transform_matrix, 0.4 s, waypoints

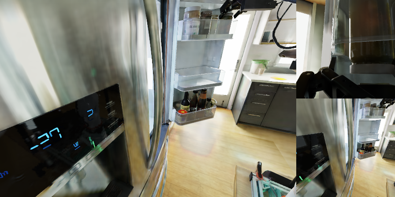R 408 -490 722, 52 -66 -54, 79 62 -1, 84. Camera 322 455 607, 52 -74 -43, -82 -57 -3
matrix: -0.341 0.785 0.517 0.408 0.420 0.619 -0.664 -0.490 -0.841 -0.010 -0.541 0.722; gripper: 0.084

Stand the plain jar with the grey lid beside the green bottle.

matrix: -0.345 0.784 0.517 0.409 0.424 0.621 -0.659 -0.487 -0.838 -0.008 -0.546 0.720; gripper: 0.082
